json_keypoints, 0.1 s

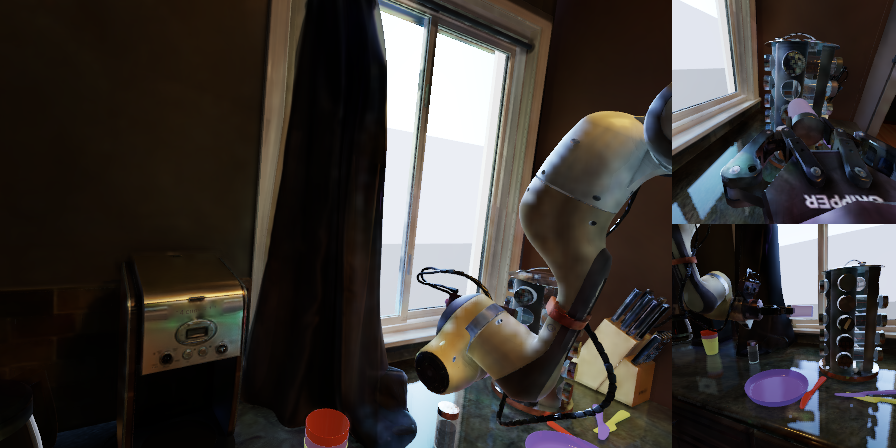R 502 -179 216, 23 -97 -7, -97 -24 3, 44. Camera 32 588 525, 86 -50 -10, -50 -86 8
{"arm": {"points": [473.7, -62.7, 224.5, 532.6, -171.6, 215.2, 470.7, -186.6, 216.8]}}

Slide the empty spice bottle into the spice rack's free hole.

{"arm": {"points": [472.9, -64.6, 239.1, 515.3, -177.5, 236.4, 492.9, -183.5, 236.3]}}
